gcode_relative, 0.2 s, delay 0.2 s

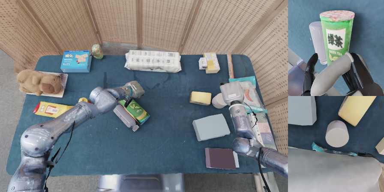R 523 -422 138, 9 -24 -97, 93 36 0, 88, tips -33 81 128, -50 156 132, -43 84 83, -61 79 76, -73 80 61. L 494 59 81, -45 7 -89, 67 -63 -39, 91, tips 20 78 135, 31 158 141, 29 76 82, 46 81 73, 59 83 56. Camera 226 -9 858, 36 1 -93, 3 -100 0

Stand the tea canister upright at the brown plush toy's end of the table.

T1 G91 G1 X0.0 Y0.0 Z0.0 A0.0 B0.0 C0.0 S95.1
T2 G91 G1 X-7.1 Y0.7 Z-15.3 A0.3 B-0.2 C0.4 S96.7
